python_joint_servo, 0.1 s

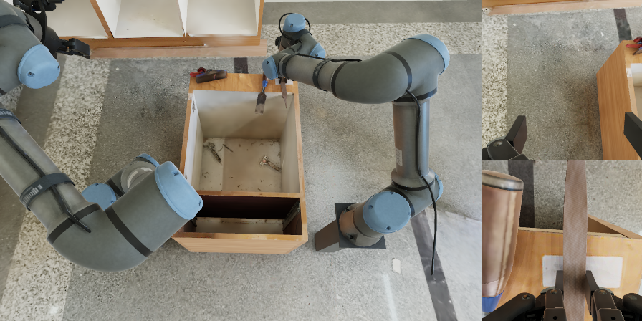R joints -57 -129 -87 -55 90 28, 642 -172 17, -1 -1 -100, 7 -100 1, 21. L joints -44 -55 -111 -84 70 40, 377 495 423, 47 -1 -88, 1 -100 2, 88. Camera -214 10 1065, 40 0 -92, 2 -100 1
right.servo_j([-1.000, -2.244, -1.523, -0.952, 1.572, 0.487])
right.gripper.move(0.021)
left.servo_j([-0.776, -0.953, -1.937, -1.475, 1.224, 0.706])
left.gripper.move(0.088)

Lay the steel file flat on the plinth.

right.servo_j([-0.999, -2.244, -1.527, -0.943, 1.571, 0.488])
right.gripper.move(0.000)
